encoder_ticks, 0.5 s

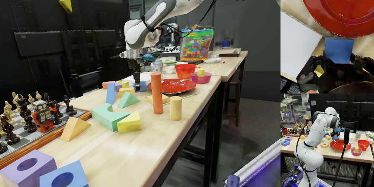R joints -1 37 18 -89 -14 125 -41, 680 173 15, 1 0 -100, -89 46 -1, 73. Camera -72 596 275, 82 -48 -32, -52 -85 -8
2040,2471,2257,1032,1893,3470,1583,73

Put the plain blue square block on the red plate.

2037,2464,2259,1025,1896,3464,1582,32
